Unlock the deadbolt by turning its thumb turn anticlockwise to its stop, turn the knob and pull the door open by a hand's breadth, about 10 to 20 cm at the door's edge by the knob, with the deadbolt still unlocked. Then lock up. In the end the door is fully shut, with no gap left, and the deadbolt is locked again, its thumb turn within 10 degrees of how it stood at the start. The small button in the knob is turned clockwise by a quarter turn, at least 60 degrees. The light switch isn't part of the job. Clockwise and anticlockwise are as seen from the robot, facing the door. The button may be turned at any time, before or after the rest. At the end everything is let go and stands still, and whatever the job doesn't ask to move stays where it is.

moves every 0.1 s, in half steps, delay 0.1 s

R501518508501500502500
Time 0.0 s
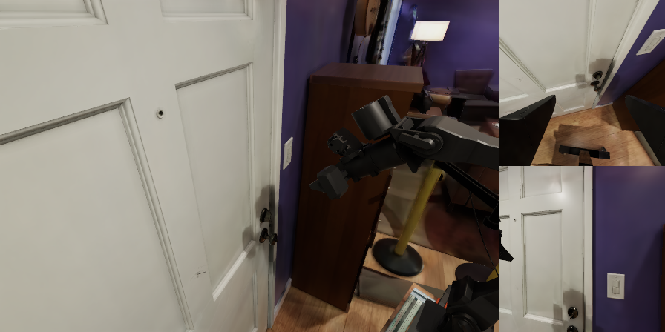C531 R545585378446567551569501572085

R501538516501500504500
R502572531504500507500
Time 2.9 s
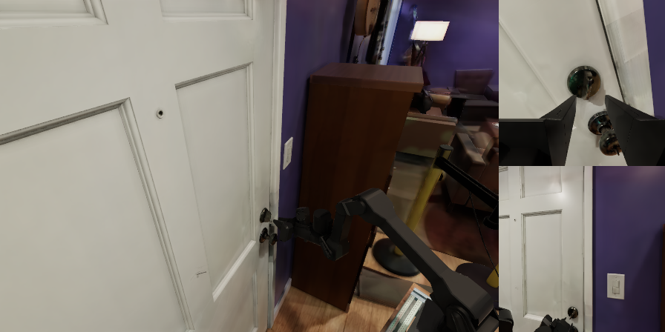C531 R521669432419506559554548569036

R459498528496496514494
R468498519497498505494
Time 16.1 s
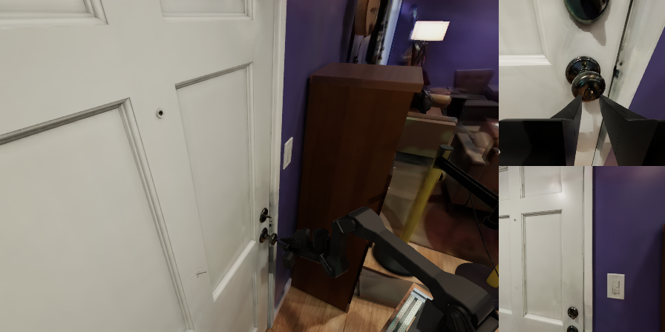C531 R527697429421521558559499581023

R490502507500500500494
R492500507500500500496
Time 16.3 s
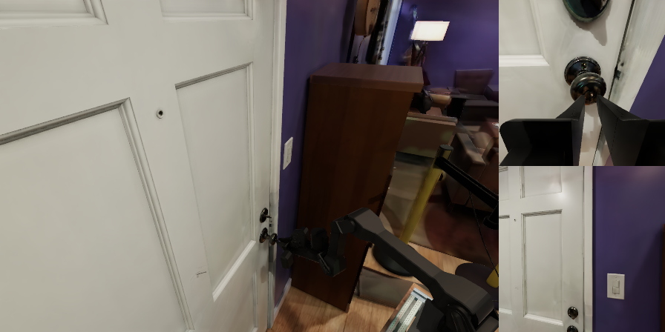C531 R526697430421521558559499581015

R497500503500500500494
R501502502500500500495
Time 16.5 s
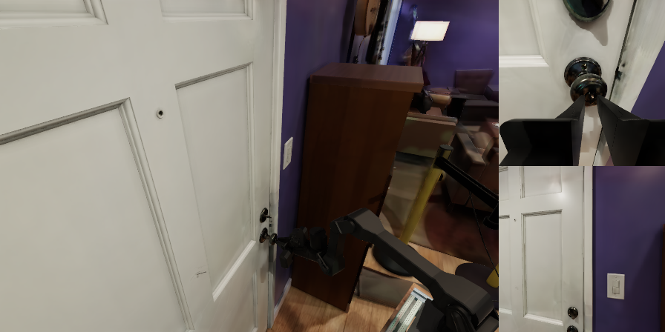C531 R525697431421522558559499581005

R500502500500500500495
R498498501500500500495
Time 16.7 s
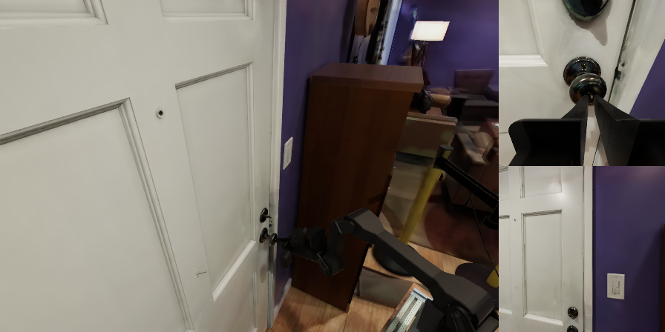C531 R525697430421522558559499581003

hold
hold
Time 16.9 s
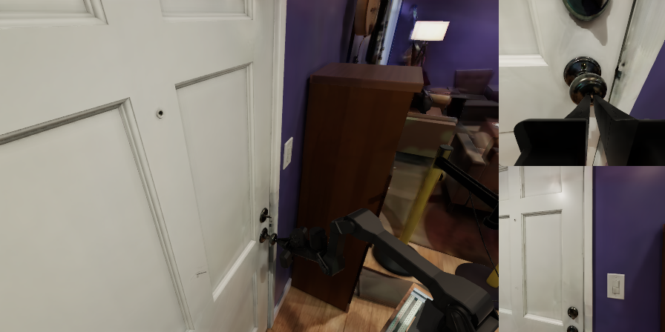C531 R525697430421522558559499581003

hold
R500500500478506517507
R500500500456512533500
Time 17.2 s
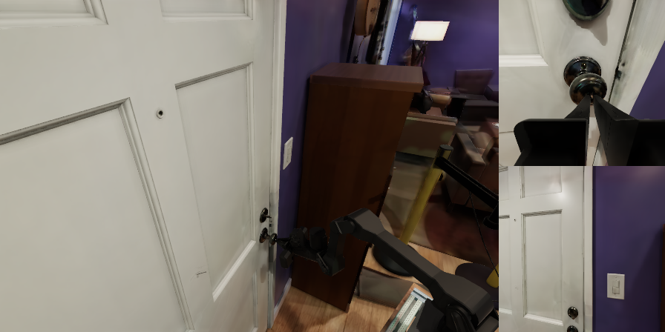C531 R525697430421522558560503580003

R500500500436516548500
R502502499427518555500
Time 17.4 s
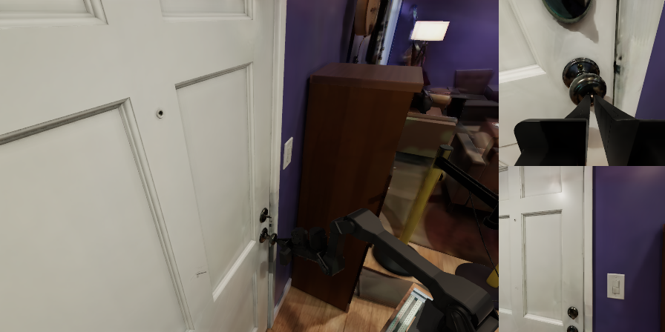C531 R525697430421522558562530573003

R500500500423518561500
R500500500421520561500
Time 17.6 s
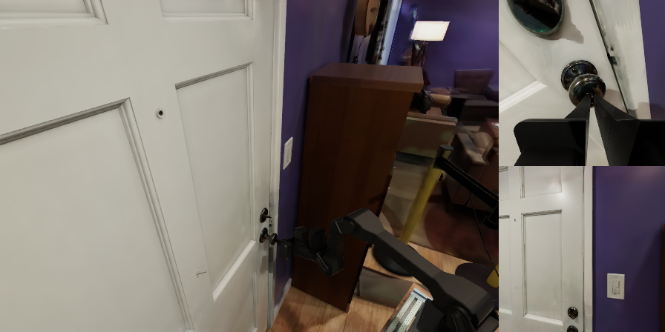C531 R525697430421521558557560556003

R500500500421520561500
R502502499420520559500
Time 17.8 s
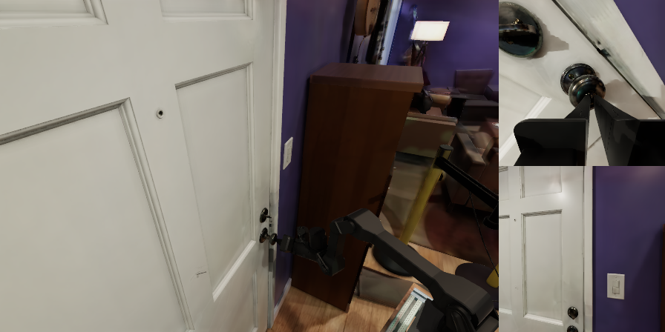C531 R525697430421521558545583531003

R501500502431516552500
R500502500439514545500
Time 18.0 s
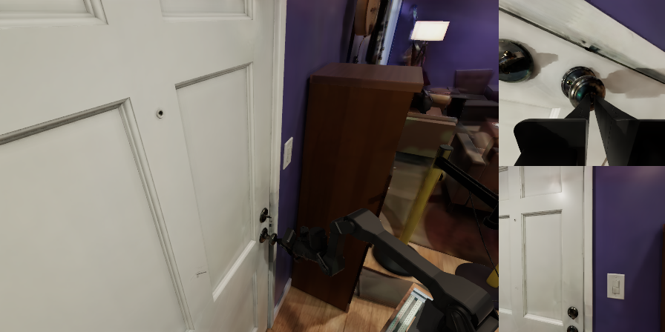C531 R525697430421521558529595505003

R500500500466508526500
R500500500490504507500
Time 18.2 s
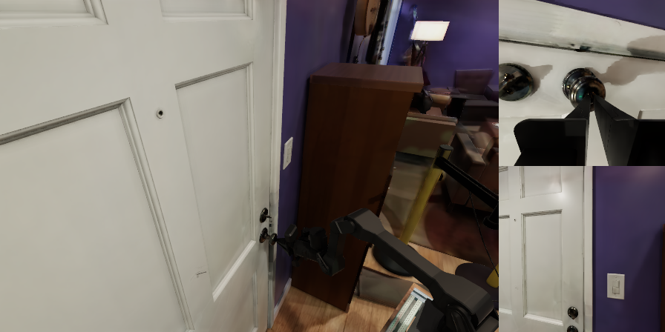C531 R525697430421521557518598489003

hold
hold
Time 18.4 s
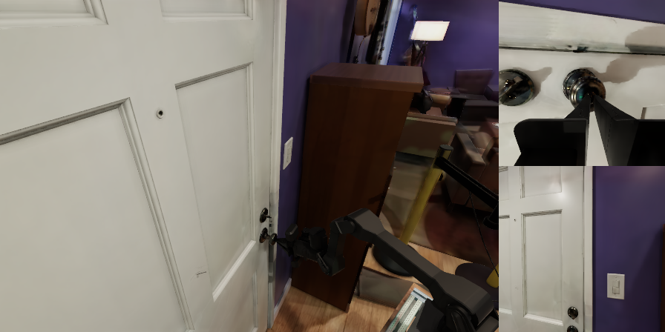C531 R525697430421521558519598491003

hold
hold
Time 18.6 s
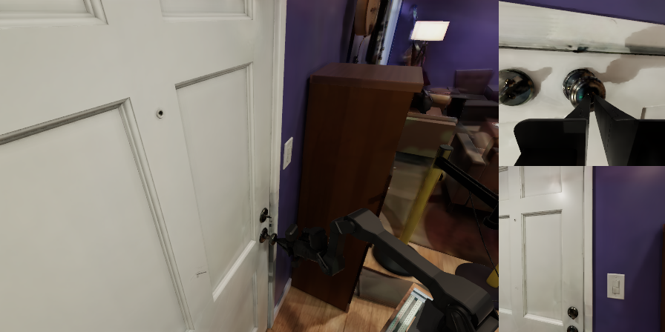C531 R525697430421521558519598491003

R502502499500500500515
R502502499500500500515
R510490493509498495516
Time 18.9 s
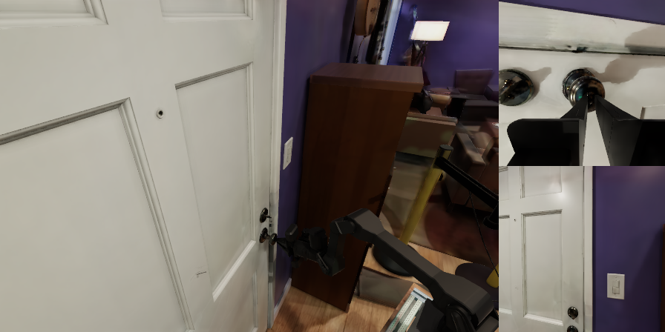C531 R525698430421521558519598490020

R517478486518496490505
R515464487543490471511
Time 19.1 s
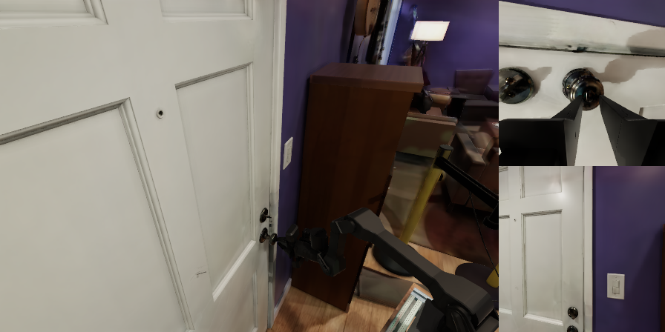C531 R527696428422521559523597496024

R510454491566486456508
R504452494582484446505
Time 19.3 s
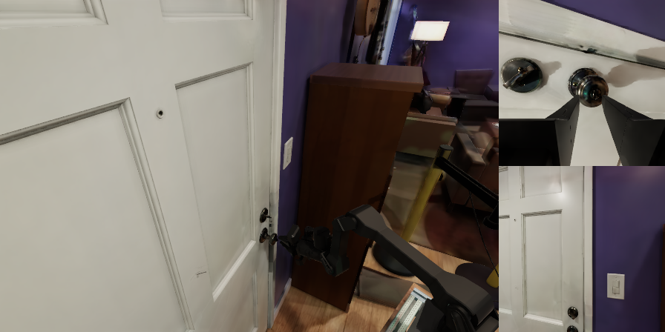C531 R528692428422520559536591518031

R499452498587484445500
R496456499589484442500
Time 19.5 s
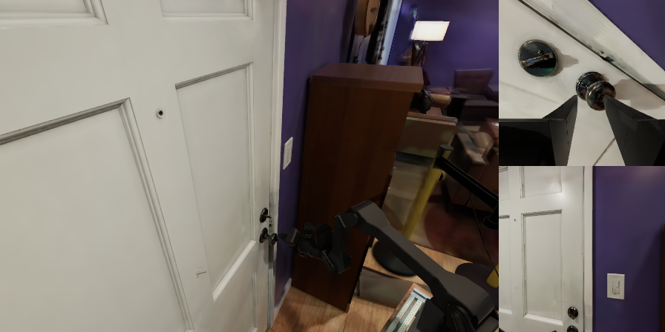C531 R528687428421517559550574546031

R494458502590486441500
R492460502589488442500
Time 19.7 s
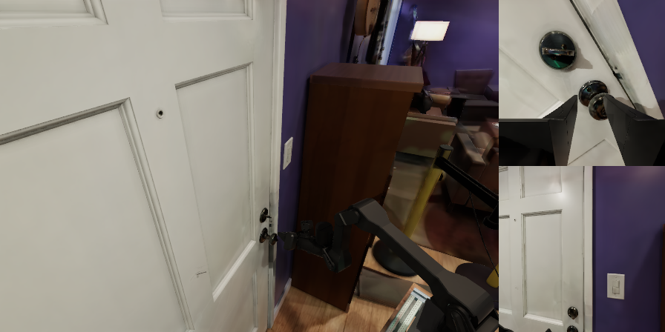C531 R527683428421514560559544568031

R490460503589488442500
R487460506589490442500
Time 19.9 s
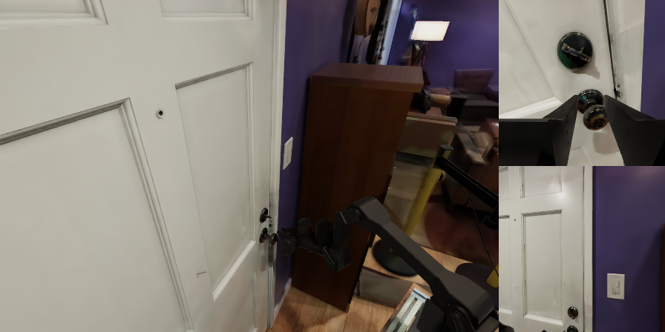C531 R526679428420512559560510579031

R485460507589490444500
R479460513586492447500
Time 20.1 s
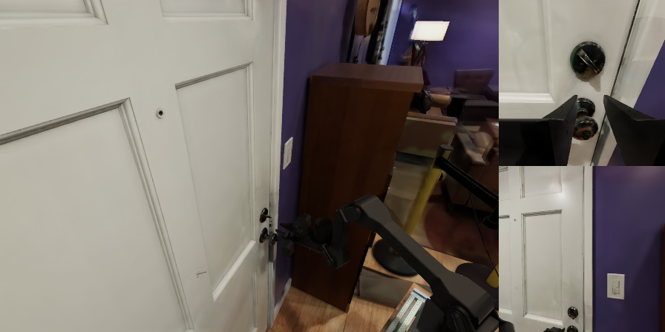C531 R525675429420509559555473579031

R473460515584492448500
R466470524564496463500
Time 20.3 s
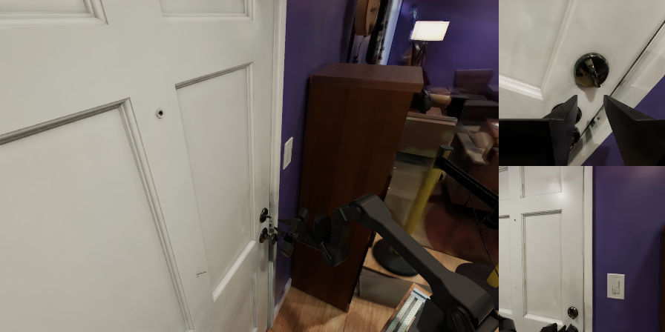C531 R523671431419506559545442568031

R460482526543496476500
R464492524518498492491
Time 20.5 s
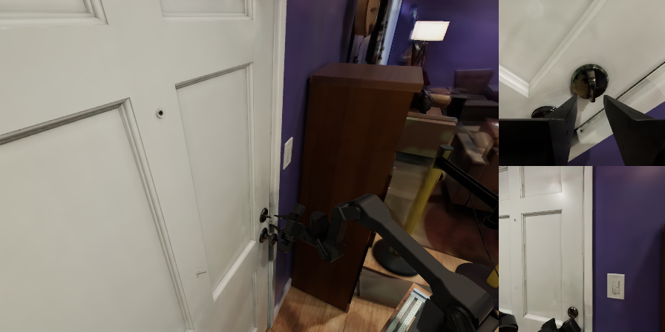C531 R518669434419503558539429558031

R471496520506498498491
R485500511
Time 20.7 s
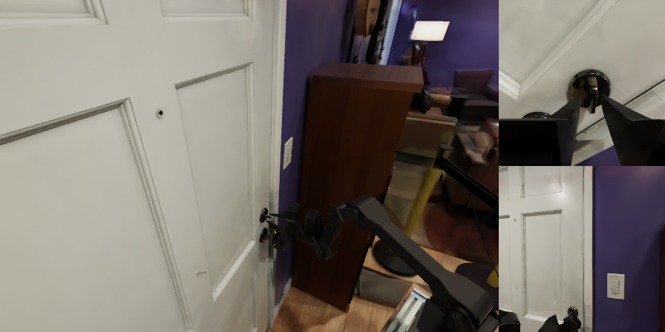C531 R515669436418503558537426556019

R495500504
hold
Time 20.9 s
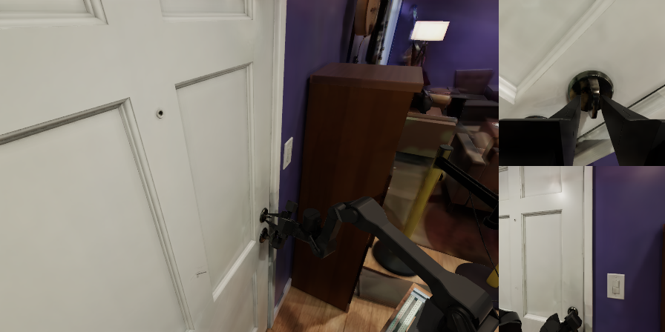C531 R515669436418503557537426557023

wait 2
R500500500500500500495
R500498500500500500495
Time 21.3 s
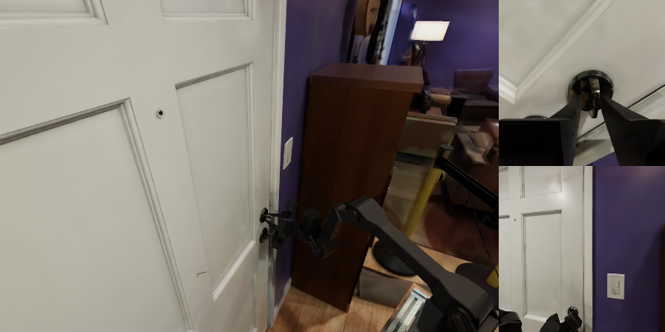C531 R515669436418503557537426557018

R500498500500500500494
R500500500500500500494
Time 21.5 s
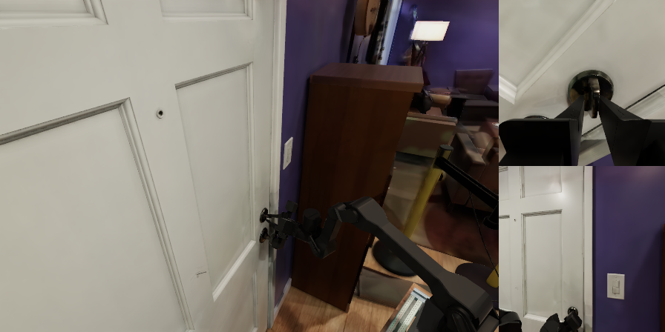C531 R515669436418503557537426557016

R500500500500500500495
R500502500500500500495
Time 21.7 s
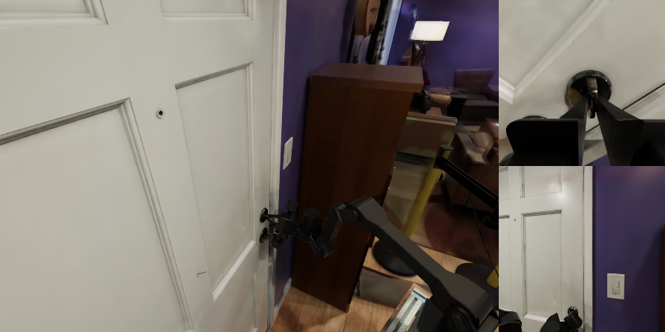C531 R515668436418503558537426556009

R499502498500500500495
R500500500500500500495
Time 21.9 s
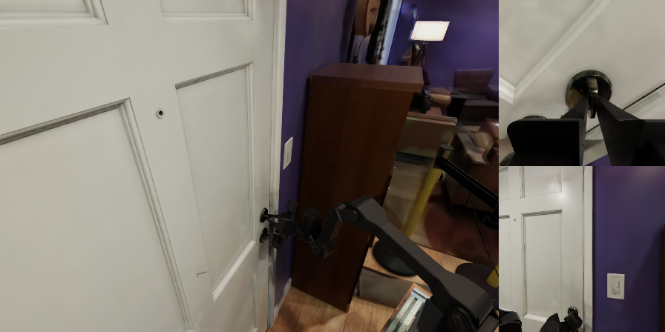C531 R515669436418503558537426556007

R500500500500500500495
R499502498500500500495
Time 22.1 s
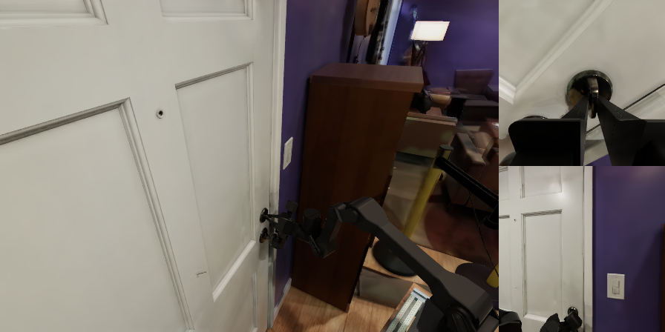C531 R515669436418503558537426556007

R500502500500500500495
R500500500480500515507
R500498500459500530500
R501500502440500542500
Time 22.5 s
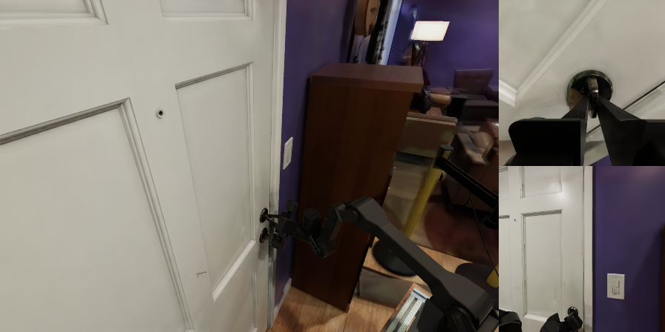C531 R515669436418503557544438565007

R500500500432500549500
R500500500427500553500
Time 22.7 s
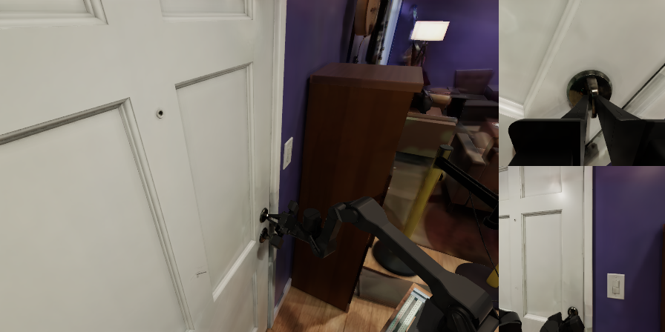C531 R515669436418503557552463577007

R500500500427500553500
R501500502429500552500
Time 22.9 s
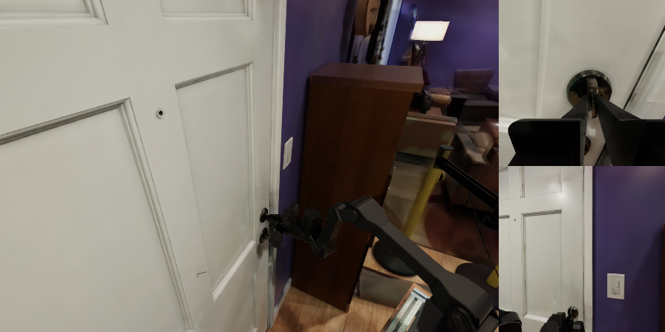C531 R515669436418503557557494582008

R500500500427500553500
R500500500435500546500
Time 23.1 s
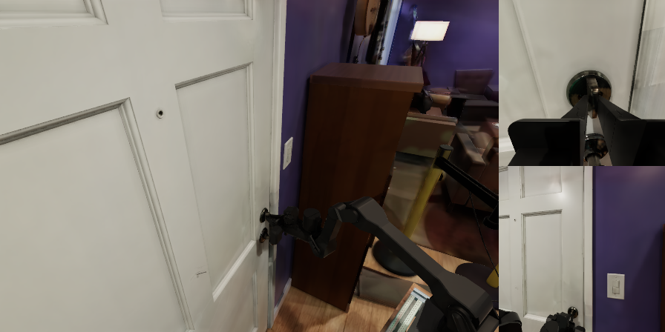C531 R514669436418502557556524579008

R503500501443502539500
R500500500471500520500
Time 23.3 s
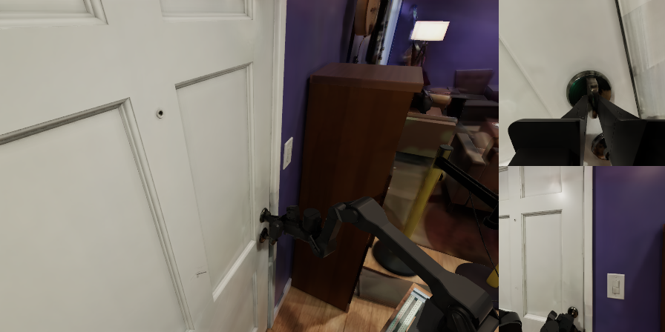C531 R514669436418503557551547572008

R501500502490500507500
hold
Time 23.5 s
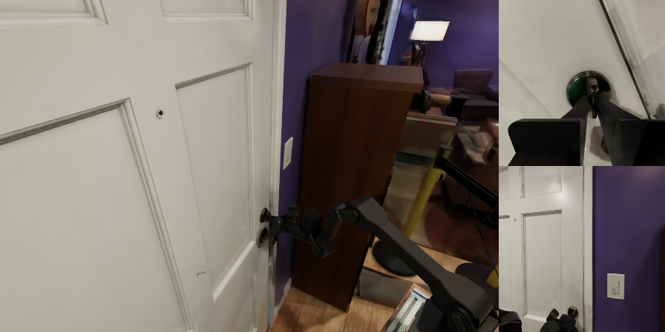C531 R514669436418503557550552569008

hold
hold
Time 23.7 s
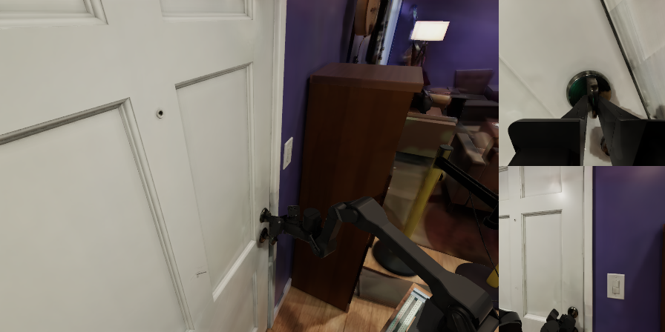C531 R514669436418503557549552570008

hold
R502500499500500500521
R504500499500500500521
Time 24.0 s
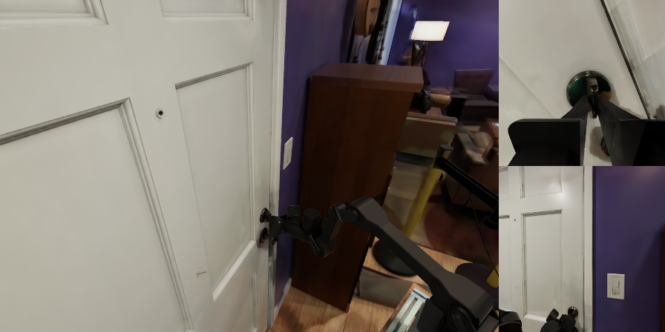C531 R514669436418503557550552569016

R518498490499502498523
R531498478499502496508
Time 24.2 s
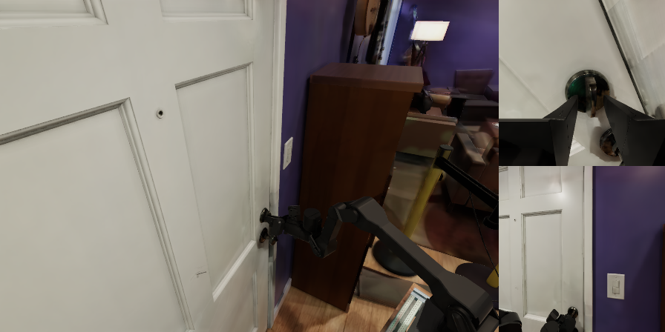C531 R516670435418504557550553569032

R537494471506502486522
R538490469513502475516
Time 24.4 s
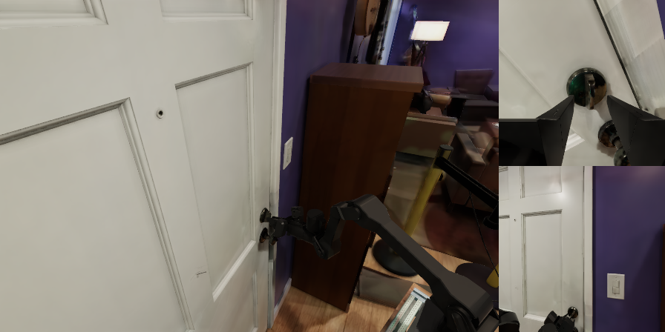C531 R520669433419506558553550568047

R538486469526502462525
R539484471532502456514
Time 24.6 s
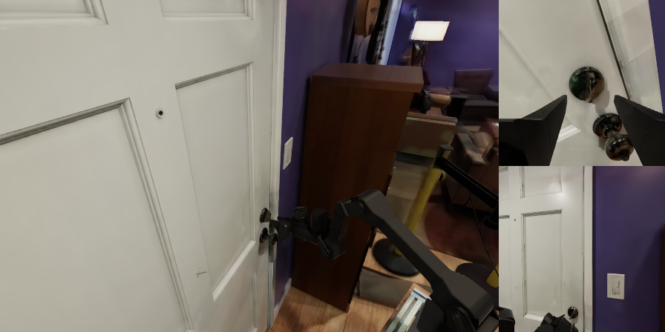C531 R523667430420511559558538572063

R536482474529500461522
R532482475522498470512
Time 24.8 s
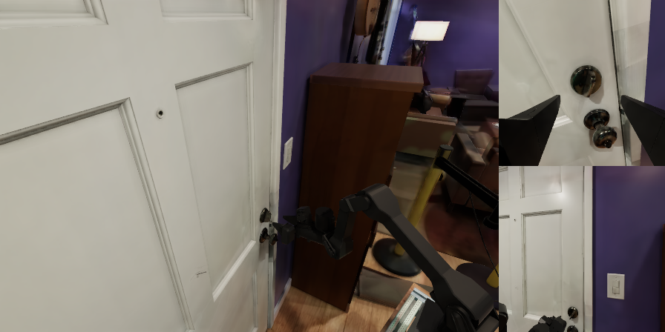C531 R527666427422516560562520576078

R517488486510498486508
R507496496
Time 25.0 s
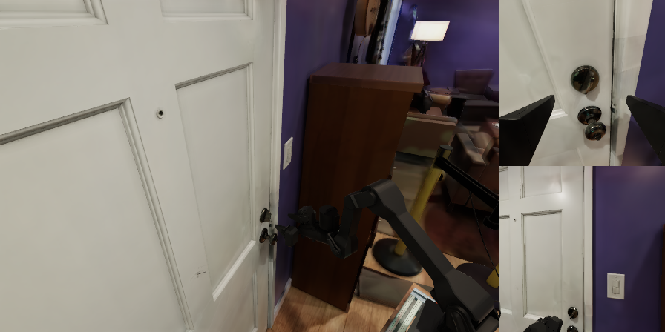C531 R530664426423518561563512577086

hold
hold
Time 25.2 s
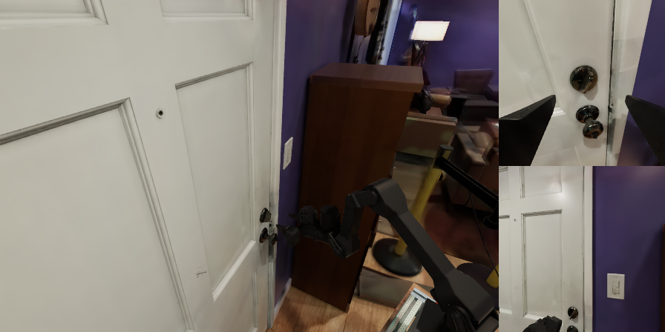C531 R530664426423518561563513576085

hold
hold
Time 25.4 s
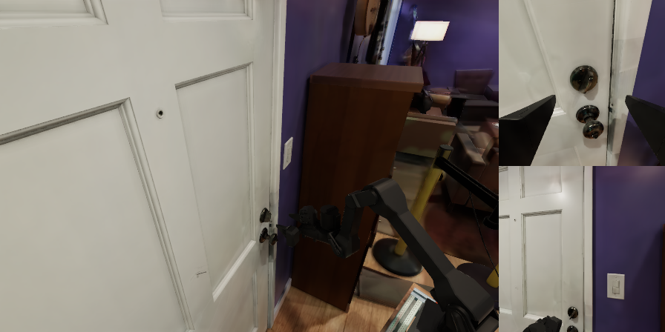C531 R530664426423518561563513577085

hold
hold
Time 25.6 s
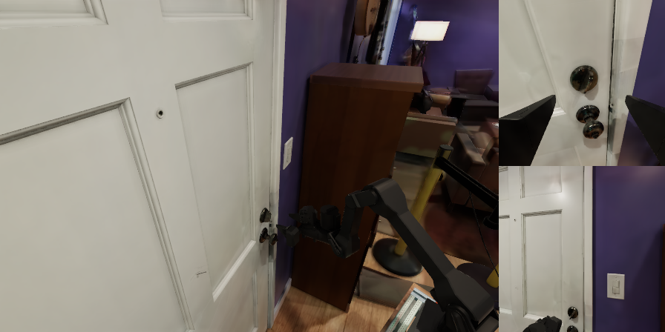C531 R530664426423518561563513577085

hold
hold
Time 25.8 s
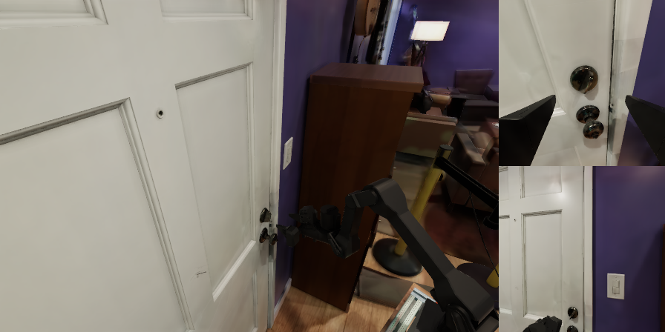C531 R530664426423518561563513577085

hold
hold
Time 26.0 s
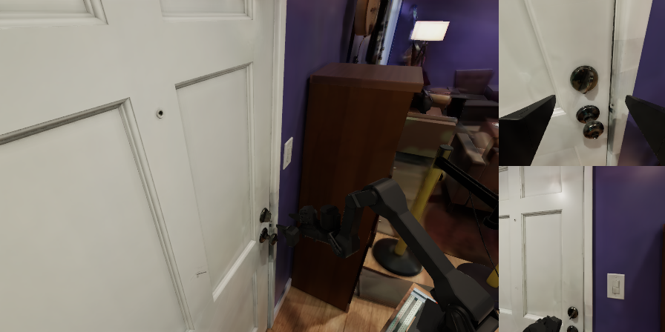C531 R530664426423518561563513577085

hold
hold
